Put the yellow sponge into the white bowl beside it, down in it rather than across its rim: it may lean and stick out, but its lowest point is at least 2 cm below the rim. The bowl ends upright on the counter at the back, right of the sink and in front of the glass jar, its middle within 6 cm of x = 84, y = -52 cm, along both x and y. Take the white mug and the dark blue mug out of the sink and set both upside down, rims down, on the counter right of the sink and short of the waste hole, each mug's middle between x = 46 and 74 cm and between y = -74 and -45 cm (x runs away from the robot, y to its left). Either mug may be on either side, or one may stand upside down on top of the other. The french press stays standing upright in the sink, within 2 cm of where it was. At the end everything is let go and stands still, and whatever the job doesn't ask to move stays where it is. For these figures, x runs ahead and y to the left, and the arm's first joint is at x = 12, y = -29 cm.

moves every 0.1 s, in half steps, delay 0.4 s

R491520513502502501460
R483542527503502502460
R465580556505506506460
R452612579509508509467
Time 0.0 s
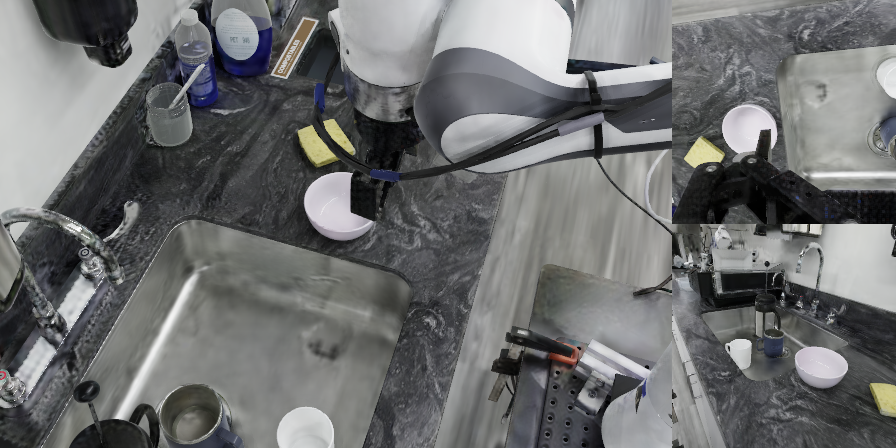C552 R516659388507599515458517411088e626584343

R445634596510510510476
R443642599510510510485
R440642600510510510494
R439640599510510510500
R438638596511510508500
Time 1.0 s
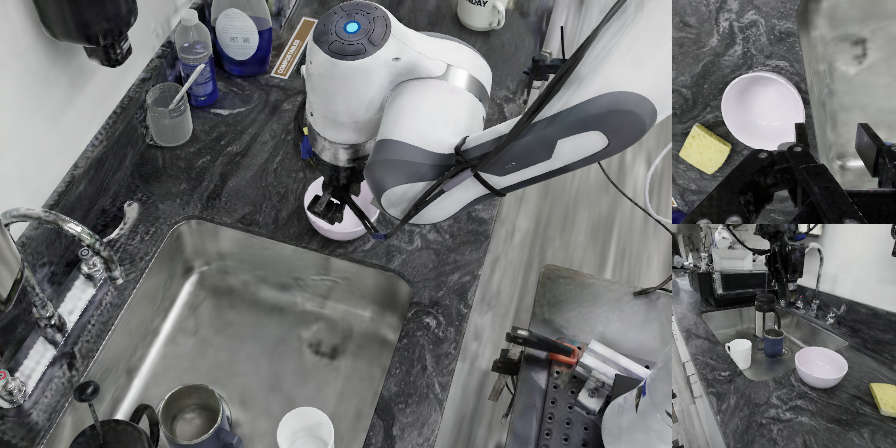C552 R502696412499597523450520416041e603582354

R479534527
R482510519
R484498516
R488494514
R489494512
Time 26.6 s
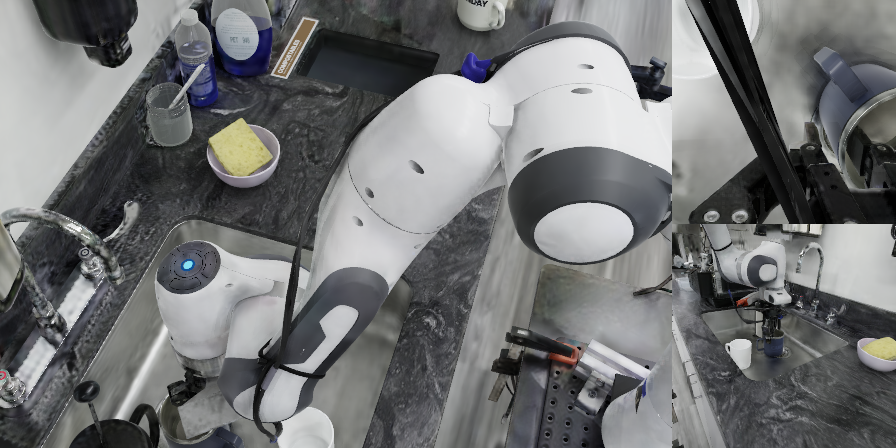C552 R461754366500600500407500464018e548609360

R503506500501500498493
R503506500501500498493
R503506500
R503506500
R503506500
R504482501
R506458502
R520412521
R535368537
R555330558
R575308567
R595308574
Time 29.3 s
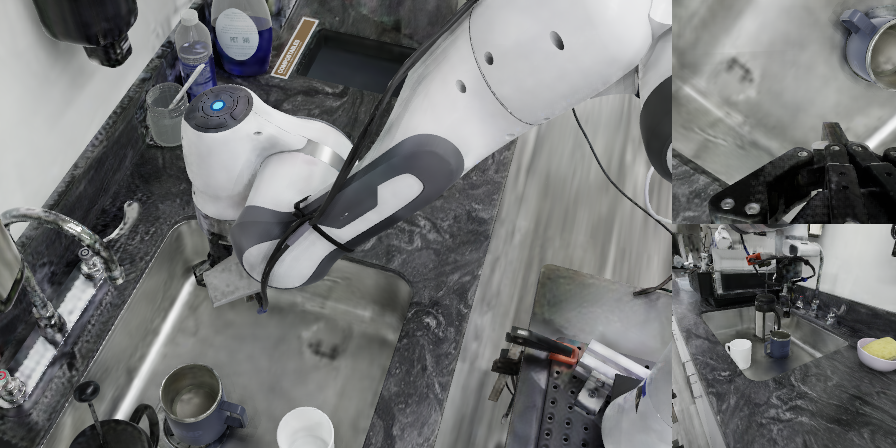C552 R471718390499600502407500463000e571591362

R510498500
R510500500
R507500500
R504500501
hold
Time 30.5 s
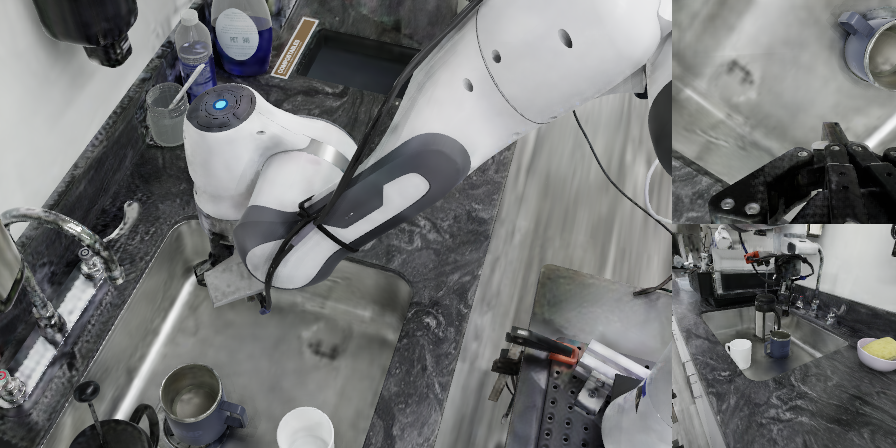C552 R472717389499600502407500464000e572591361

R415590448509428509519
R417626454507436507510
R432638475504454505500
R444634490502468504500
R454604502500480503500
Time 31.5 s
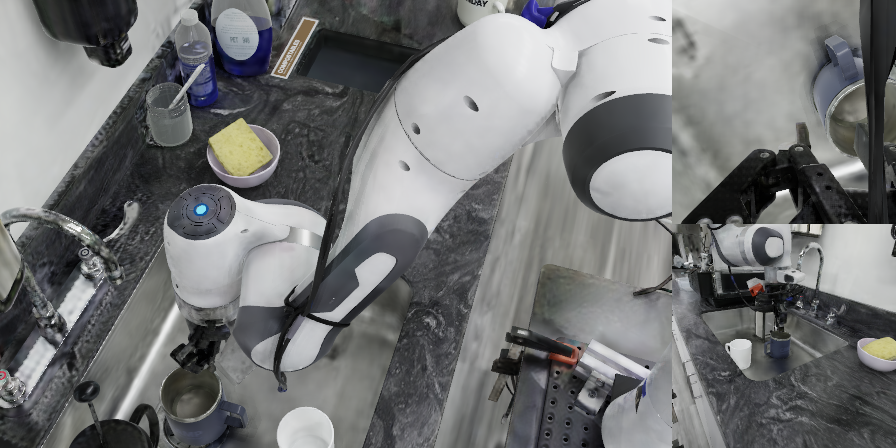C552 R460740377494600506435501424040e558601363

R479512510502494501500
R481512509
R484514509
R488512504
R492508501
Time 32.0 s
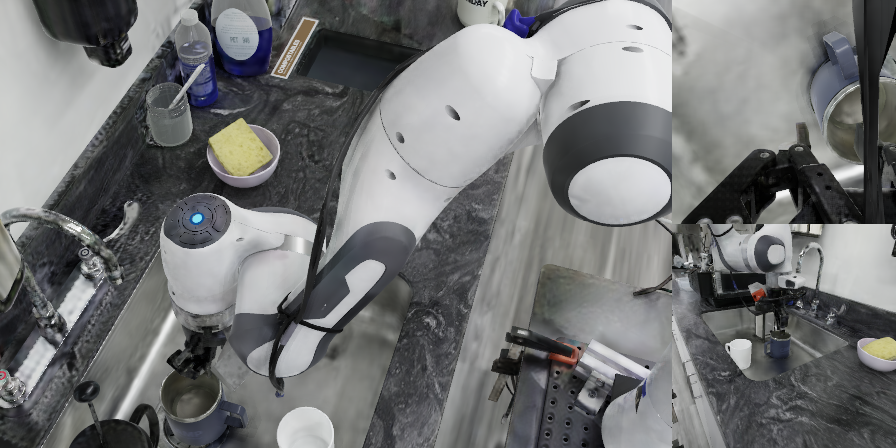C552 R459741377493600506436500423040e555603363

R495502497
hold
R501496498
R503496500
R503496500
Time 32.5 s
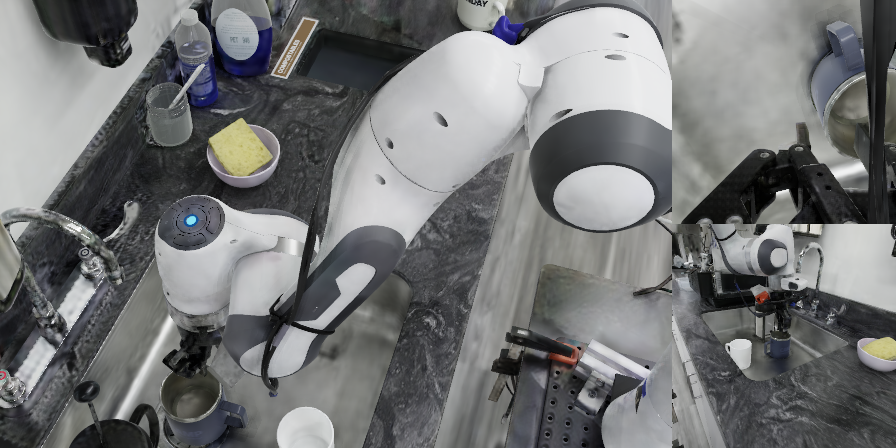C552 R457743379493599507437501422040e553605364

R504496498
R504496498
R504496498
R503496500
R503496500
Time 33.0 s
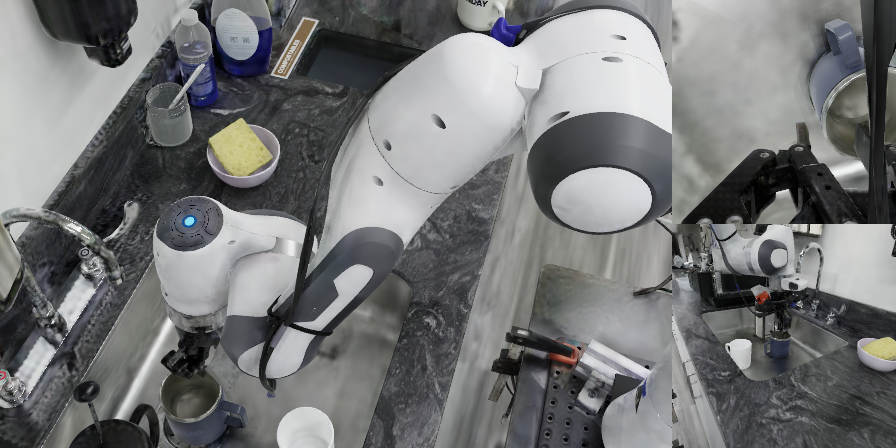C552 R456743379493599507437501422040e553605363

R503496500
R503496500
R503498500
R506498499
R506500499
R506500499
R506500499
R506500499
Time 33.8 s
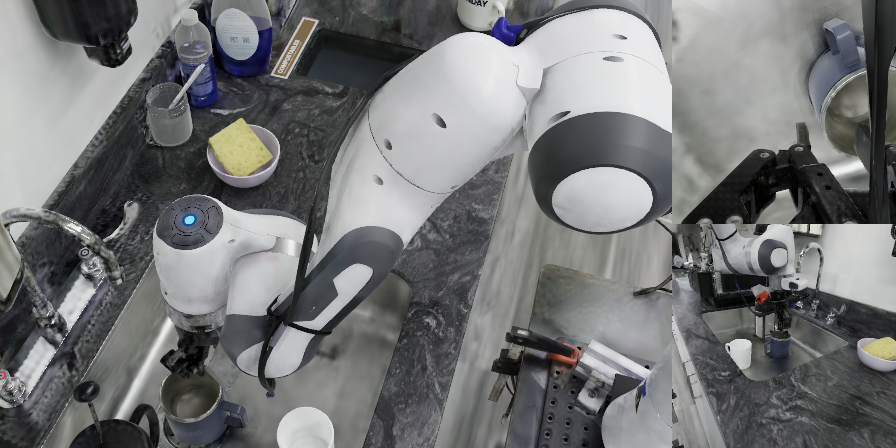C552 R456743379492599507437501422040e553605363

hold
hold
hold
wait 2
R499524502
R498546503
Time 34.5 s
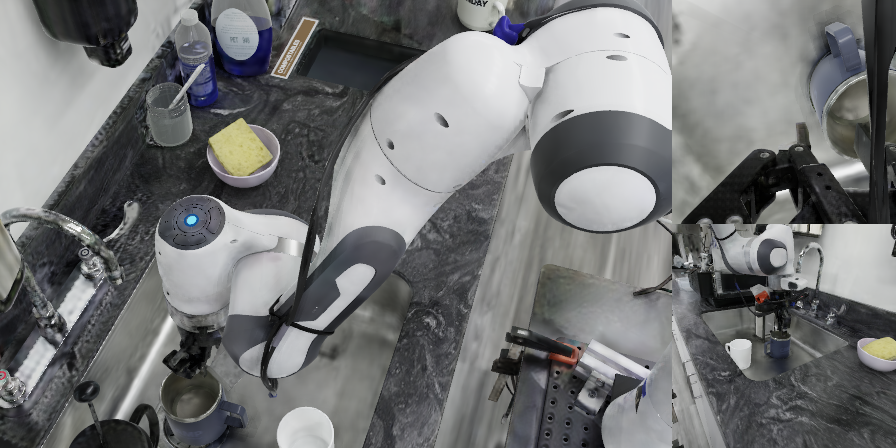C552 R457743378493600507437501422040e553605364

R497568505
R493584507
R489580509
R484568509
R480546508
R477528508
R478516507
R480512508
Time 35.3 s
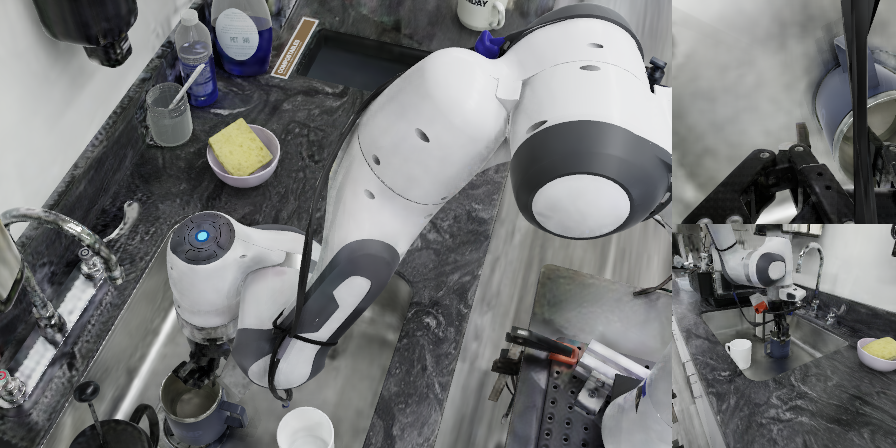C552 R459753378493600505437500422040e550609364

R481512506503498502460
R484514506503498502460
R489512505503498502464
R493510503502500501473
R497504500500502500482
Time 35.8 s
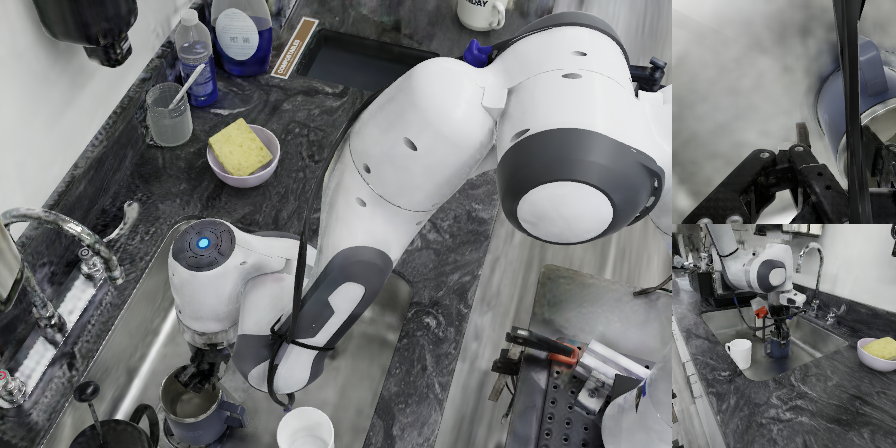C552 R458754379493600506437500422038e548611365

R502500501500502500492
R504500501500502500493
R504500501500502500493
R504500501500502500493
hold
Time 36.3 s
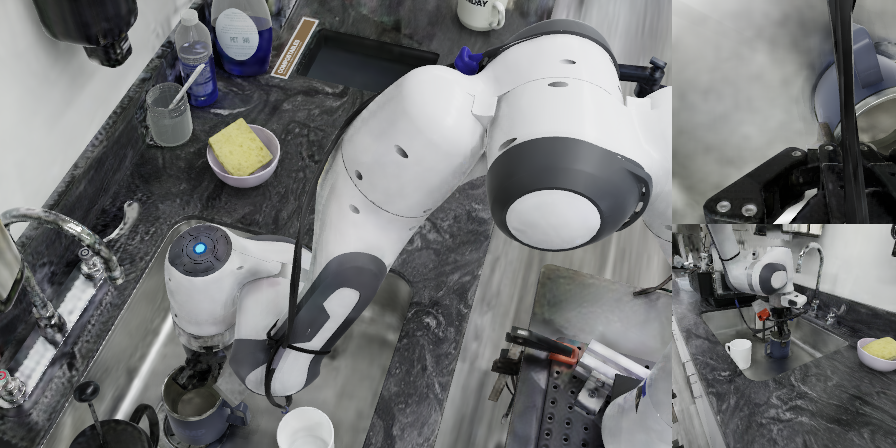C552 R456756379492599507438500421007e546612365

hold
hold
R506472502
R509446504
R528398522
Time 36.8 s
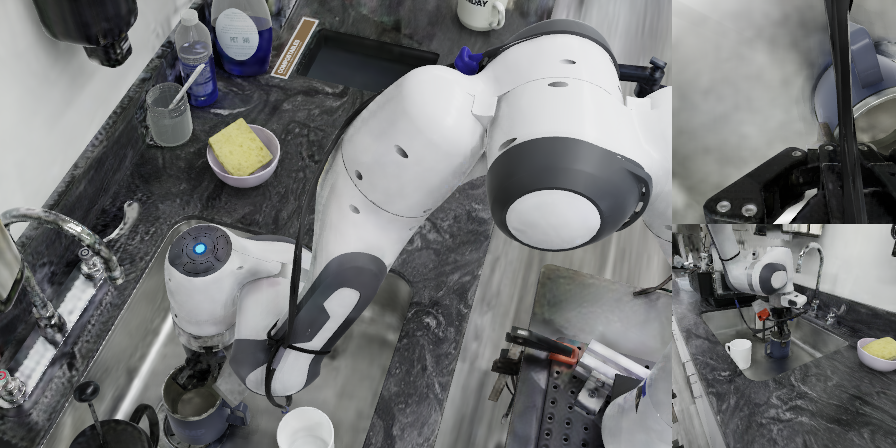C552 R456756379492599507438500422007e547612365

R546352539
R572320558
R592306564
R607310563496498495493
R614320560495498497493
R625348565495500497493
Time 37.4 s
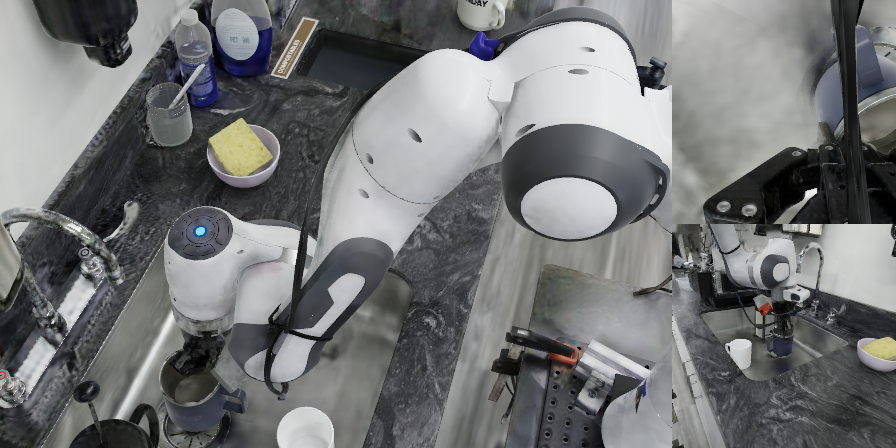C552 R457745385490599509436501423007e553606365

R633372571494500498493
R644412584494504498493
R649444594494506498493
R650466600494506498493
R647478600496506499493
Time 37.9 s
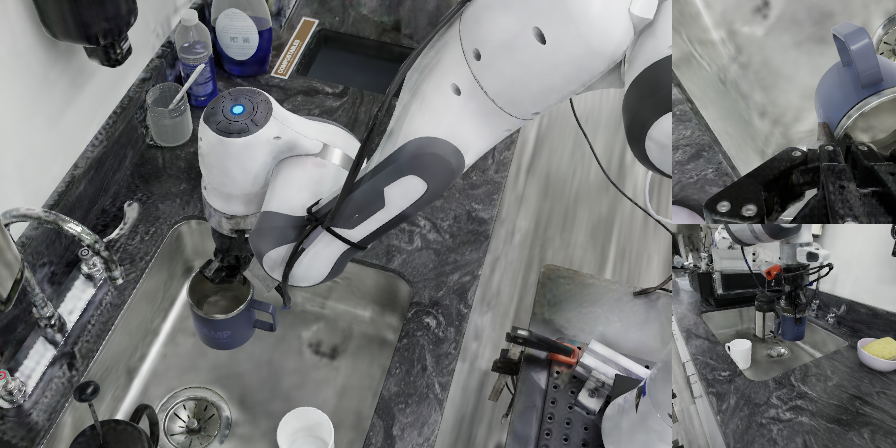C552 R472717403492599510434502425007e573592365

R643480600494506501493
R635480599495506504493
R621482589497506505493
R606484579498506506493
R572496550498502506493
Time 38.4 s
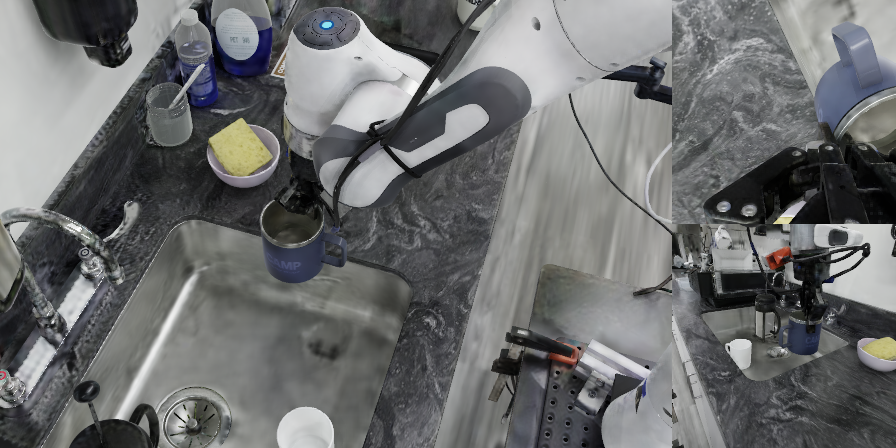C552 R498713427495599509429503430007e586586366

R543506525497498508493
R516512501497496508493
R501514491497496508493
R495516489498496506493
R494514491498494506493
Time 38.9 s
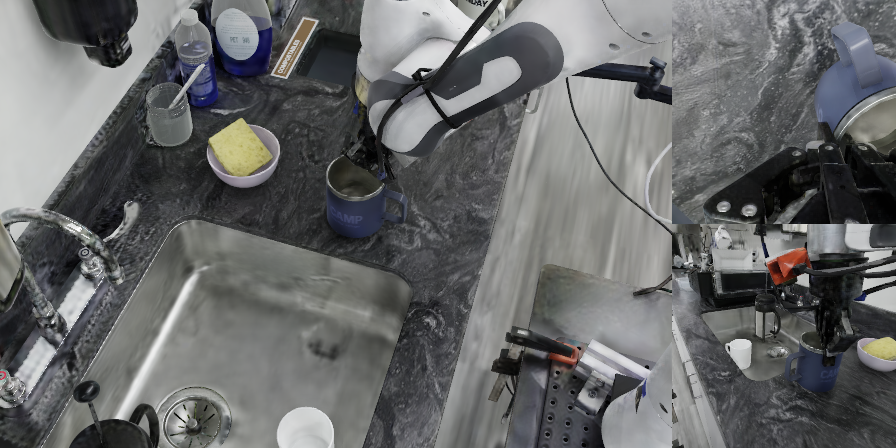C552 R518714444496600509424503435007e591585368

R493508493498494506493
R493500493498496506493
R494496491498496506531
R496496492499496504531
R496496492498496503530
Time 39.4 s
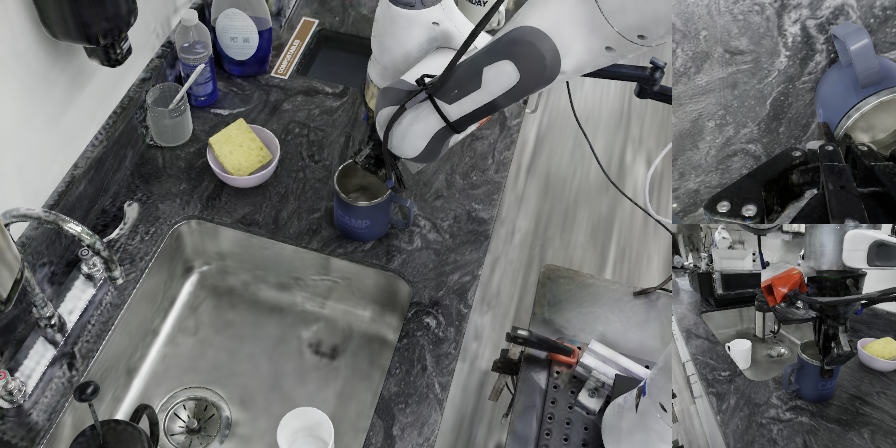C552 R519718444495599509424502435007e591586369

R497498491498496503521
R498498489498496503512
R499498492
R500498493
R502496494
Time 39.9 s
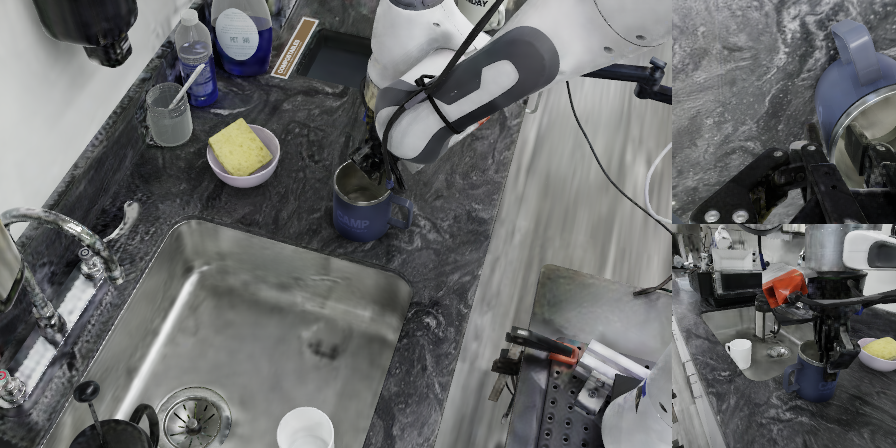C552 R518718444494599509425502434035e590586369

R504496498
R503496500
R503496500
hold
hold
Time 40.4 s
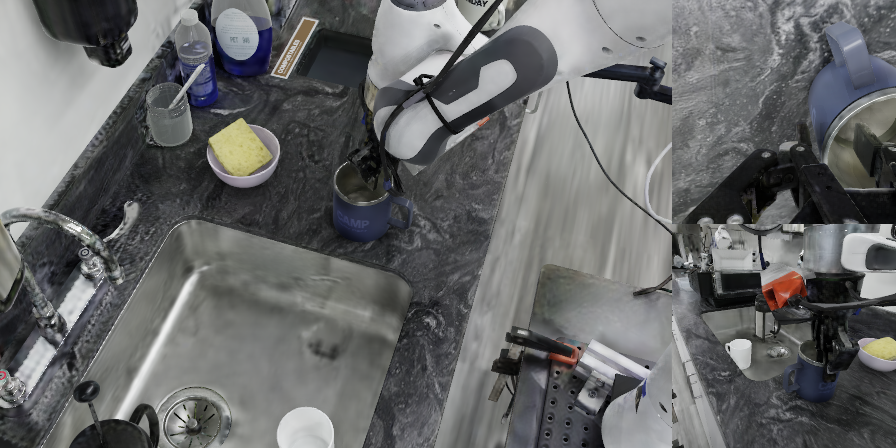C552 R518718443493599508426500433038e591586369

hold
hold
hold
R503474500
R504446498
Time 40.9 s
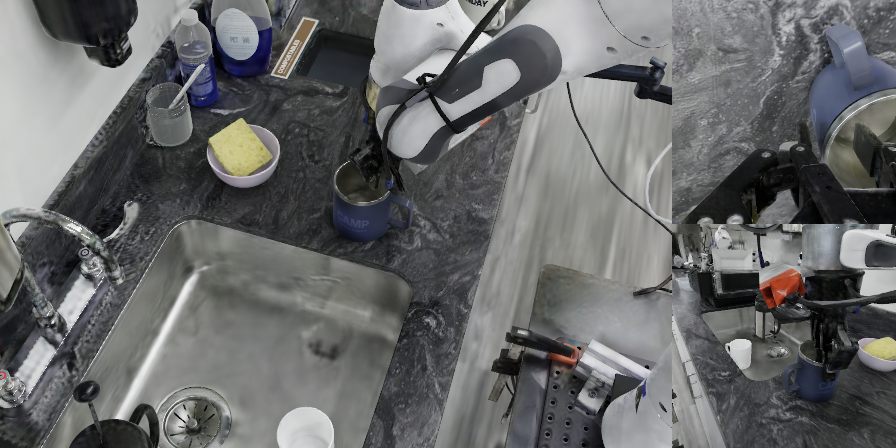C552 R518717443493599508426500433038e593585367

R497426459498502499500
R493414419495504497500
R482434373495508494500
R477460340496512492500
R476486325496514492500
R478502321495514489500
R480516330495514489500
R479524334495516489500
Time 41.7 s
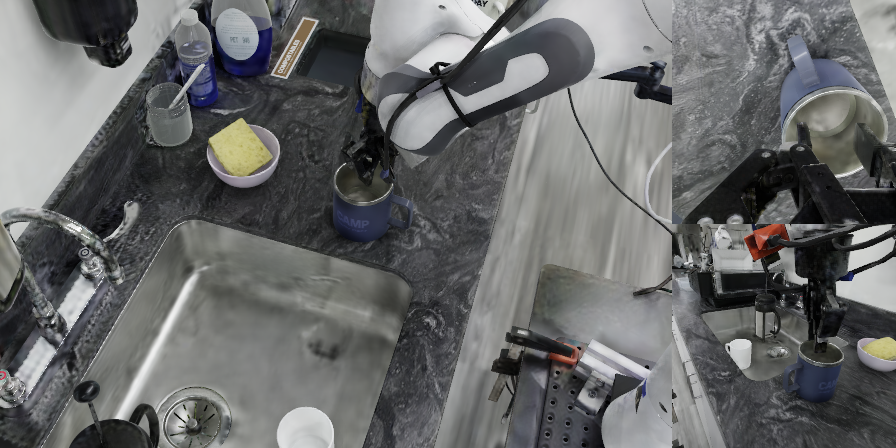C552 R513705429492599506425498434038e599583360

R477542340496516492500
R475556344496516492500
R473576354495516494500
R467596362495516497500
R462614369493514495500
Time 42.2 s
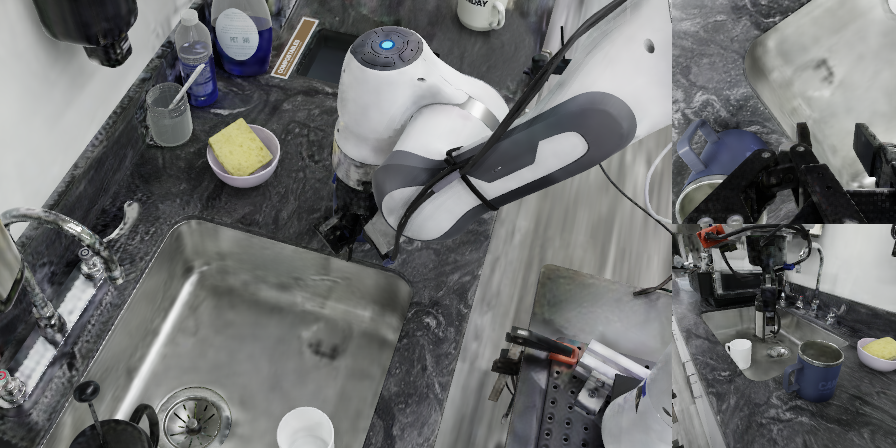C552 R507708399495600504421499438038e603582353

R460624372493514495500
R464628397495512494500
R467626421496510495500
R474606457498508496500
R475586480500506497500
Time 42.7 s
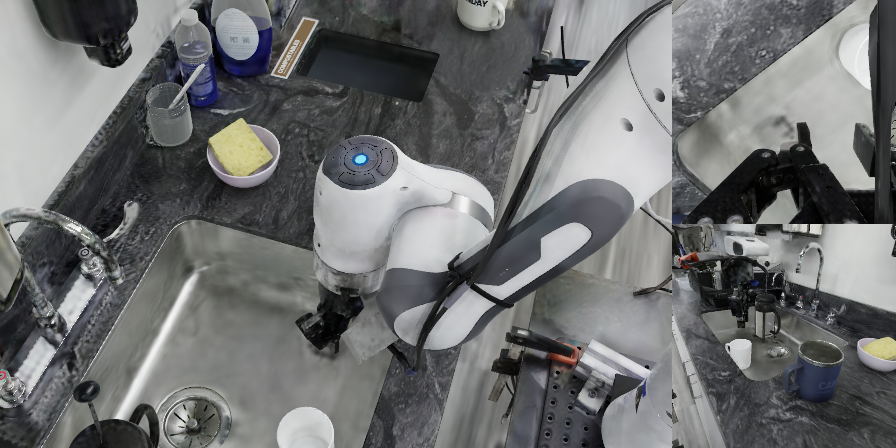C552 R504721372498600502417499444038e596583352

R477556494
R478532500
R482518502
R483510503
R486508502
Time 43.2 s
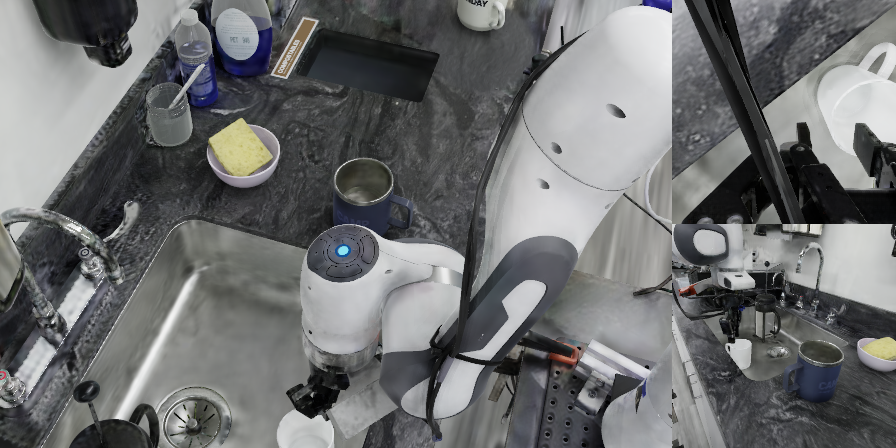C552 R501740359500600500416499447038e580587356

R488510504
R489510502
R493510500
R496506499
hold
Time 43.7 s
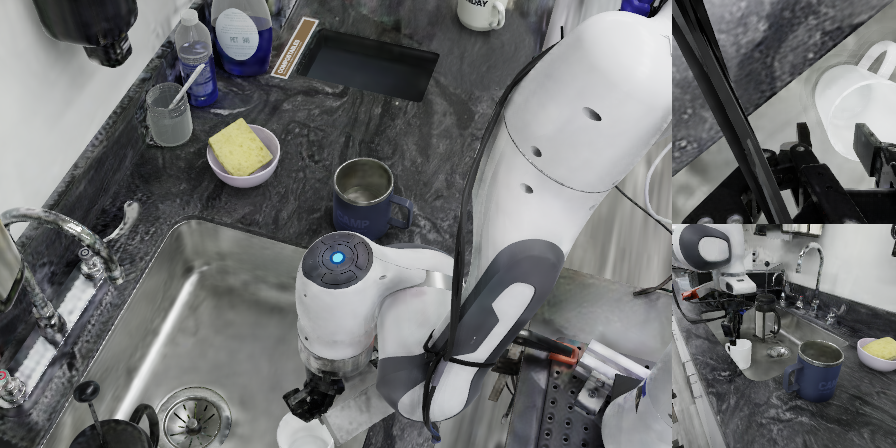C552 R500741359499600500415499447038e577589358

hold
hold
R504496501
R504496501
R504496501
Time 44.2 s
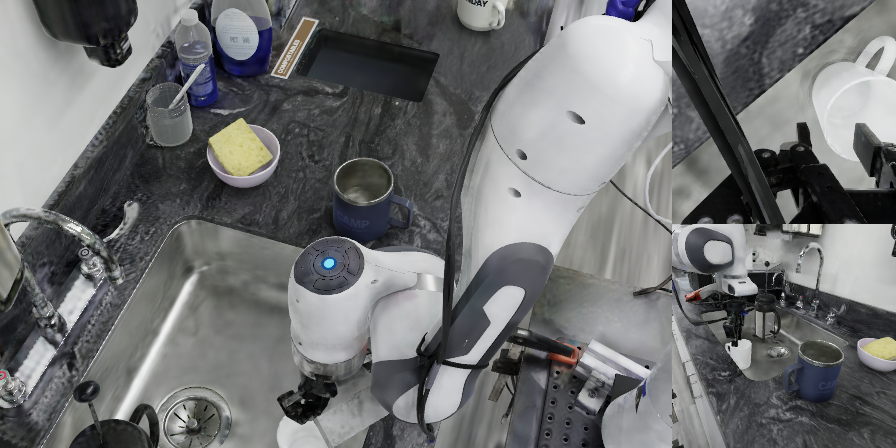C552 R499743359500600500415500448038e575589358

R504496501
R504496501
R504496501
R504496501
R504496501
R504496501
R504496501
R504498501
R504498501
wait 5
R498524499
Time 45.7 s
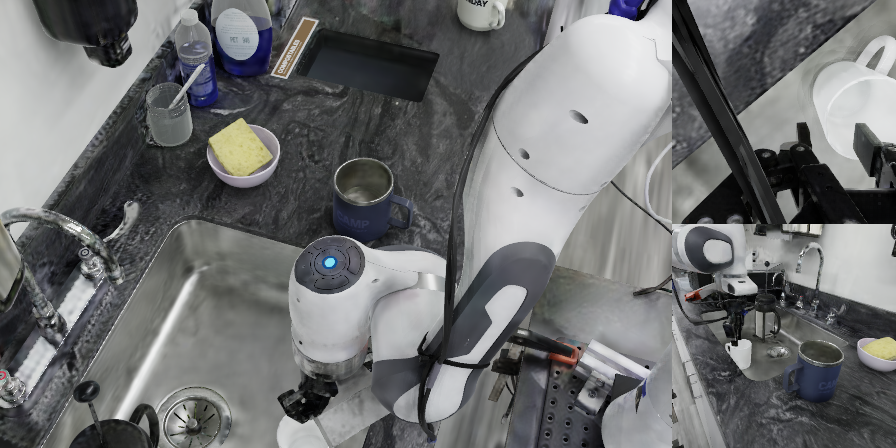C552 R499742359500600501415500448038e574590358

R498544499
R498566499
R492580497
R488578496
R485570494
R479550495
R476534496
R475522497
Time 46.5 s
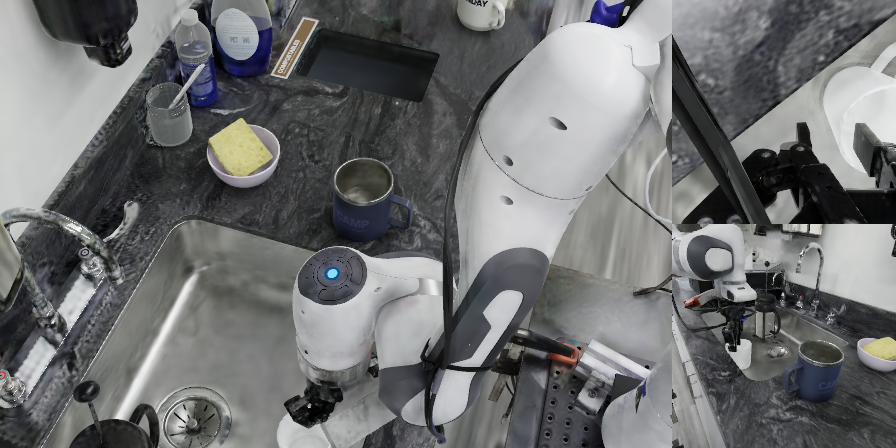C552 R502749360502600501415502447038e571592359

R477516498
R482514497498502503461
R490510498499502502461
R496506499499502502465
R497502500500500500475
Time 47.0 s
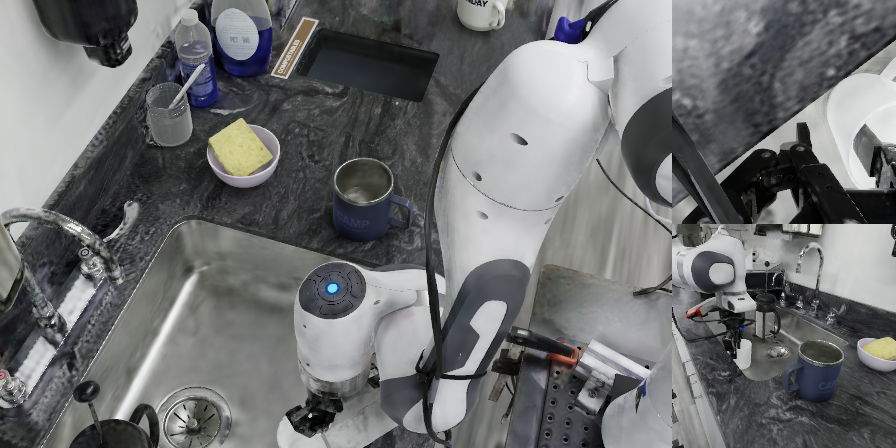C552 R500754359501600501415501447038e565595360

R502498501500500500484
R502496501500500500493
R506498499500500500494
R506498499500500500494
R506498499500500500494
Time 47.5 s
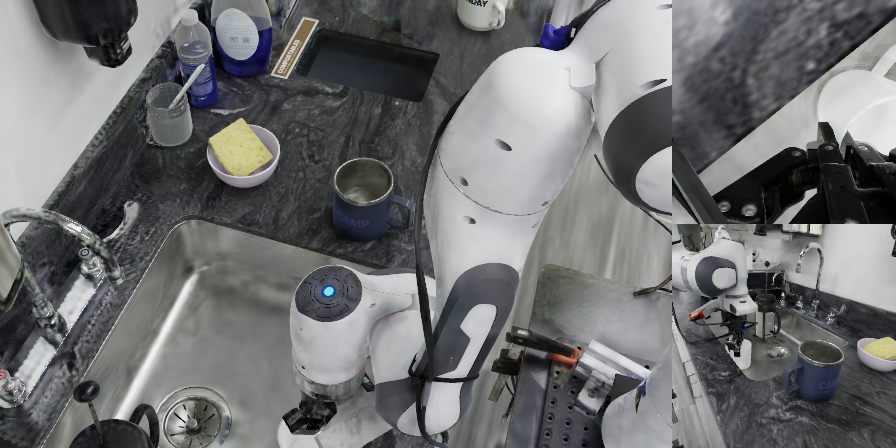C552 R498755359500600500414500448006e563596361

R506498499
R506498499
R506498499
R506498499
R506498499
R506498499
R506498499
R504498501
R503498500
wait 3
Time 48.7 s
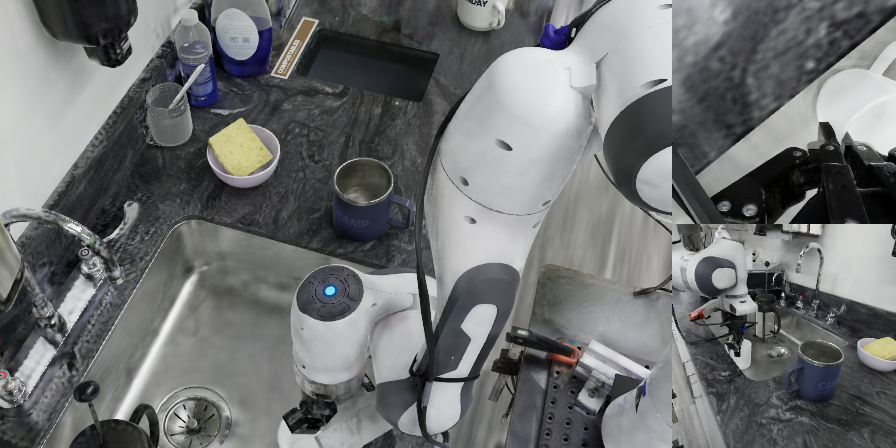C552 R499755359500600500414500448006e564596361

hold
R500470500
R500440500
R500386503
R499338504500502500494
R515308520500510500494
R534296536502516501494
R564308552500530503494
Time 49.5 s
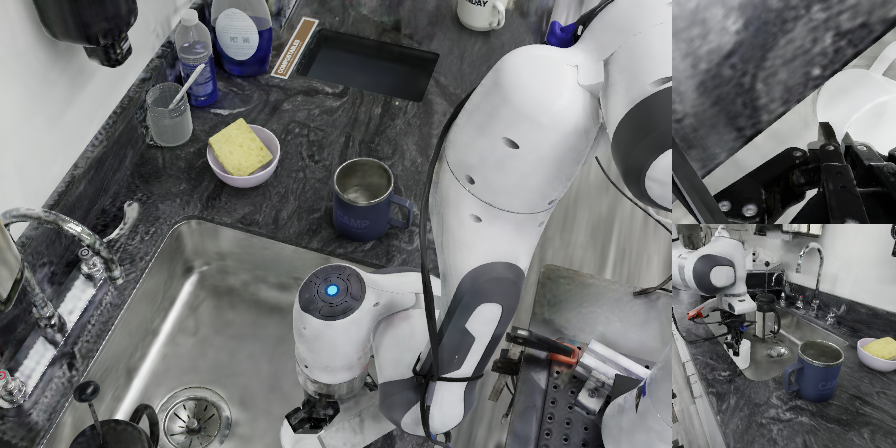C552 R500752359501600500414500449006e569593359

R585326564500540503494
R616376579500554503494
R637418591500568503494
R648456599499580504494
R652474601499586504494
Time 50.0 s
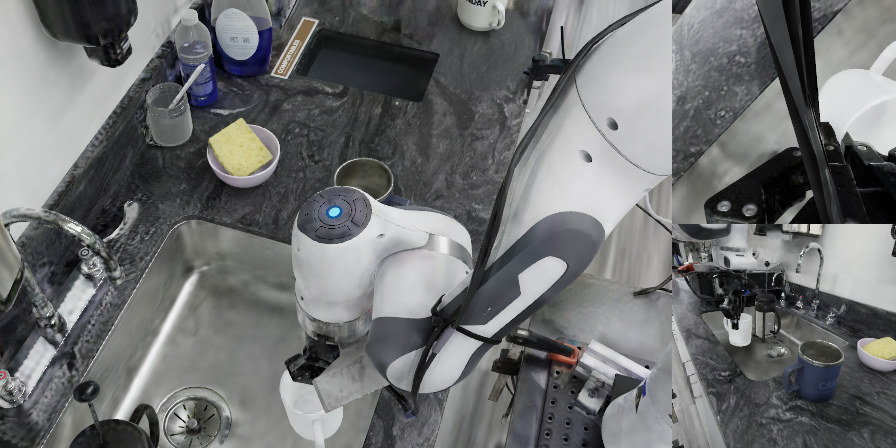C552 R503724364502600500408502460006e592584352

R638480606499590504494
R620480611499592504494
R595478620499594504494
R576480629501594506494
R557484638500594503494
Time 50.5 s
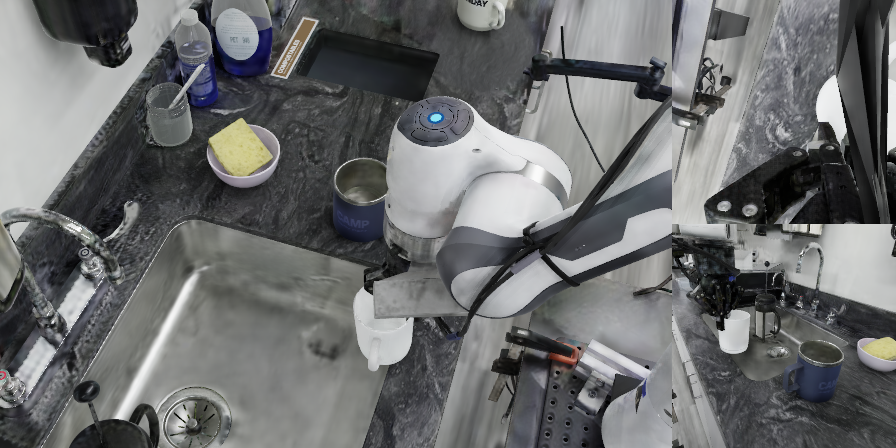C552 R532713384502600500400502510006e619583341

R545488646502594501494
R527496633502580501494
R511508620500568500494
R495518587500544500494
R486524561500524500494
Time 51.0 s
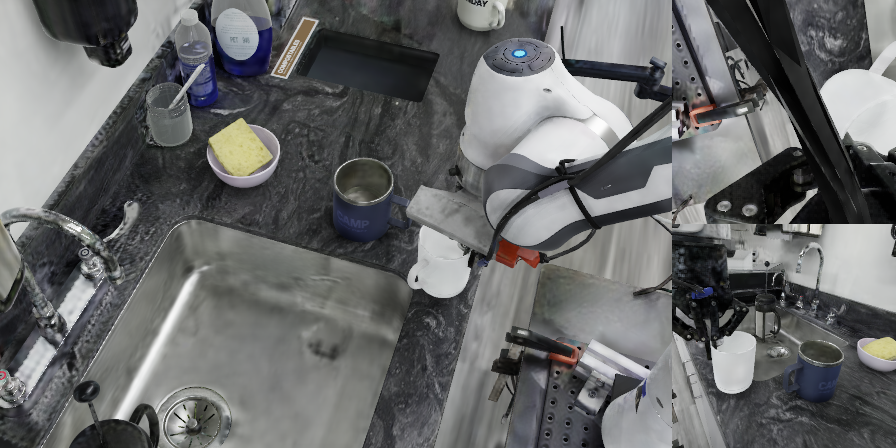C552 R550712405500600500424501565006e622584335

R480524542500510500494
R479520534
R481514531
R481512531
R481504531
